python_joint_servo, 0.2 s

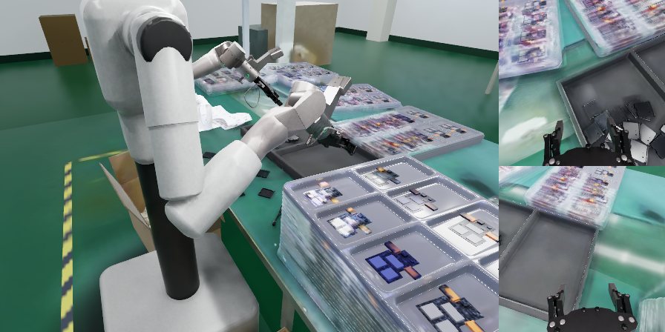R joints -6 25 0 -124 8 66 17, 452 -227 145, 70 21 -68, 33 -94 6, 70. L joints -15 29 13 -106 -21 66 -9, 536 238 133, 68 -20 -71, -36 -93 -8, 70. Camera -110 -780 545, 38 76 -52, 89 -45 -1
right.servo_j([-0.097, 0.441, -0.002, -2.164, 0.141, 1.145, 0.298])
right.gripper.move(0.070)
left.servo_j([-0.254, 0.513, 0.225, -1.849, -0.365, 1.159, -0.164])
left.gripper.move(0.070)

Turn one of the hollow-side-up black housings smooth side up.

right.servo_j([-0.072, 0.668, -0.099, -2.185, 0.194, 1.190, 0.406])
left.servo_j([-0.237, 0.753, 0.347, -1.973, -0.476, 1.191, -0.243])
